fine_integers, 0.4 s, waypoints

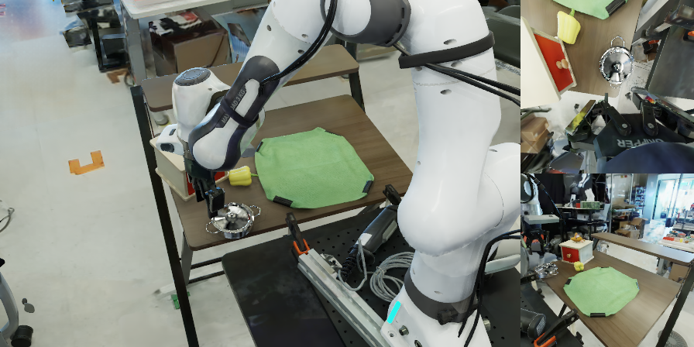R 423 320 105, -3 -1 -100, -98 -20 3, 59. Camera -466 493 1044, 69 -23 -68, -32 -95 0
42298,32011,10471,24129,-19703,-208,5932

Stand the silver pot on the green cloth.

42262,32453,9117,24139,-20084,53,5905
